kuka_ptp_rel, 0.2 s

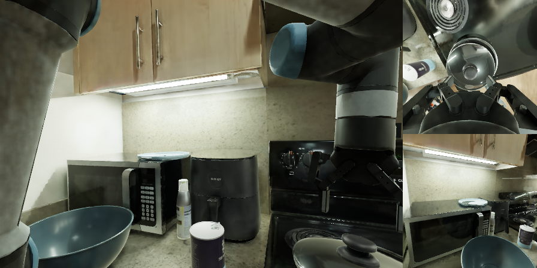R joints -238 -76 91 -99 -91 -38, 404 -405 187, -7 8 -99, -35 -94 -5, 85. Camera 22 -299 326, 92 39 0, 39 -92 -3

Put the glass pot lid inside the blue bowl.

PTP_REL {A1 -0.11, A2 0.35, A3 -0.30, A4 0.32, A5 0.17, A6 -0.08}
GRIP(84.8)
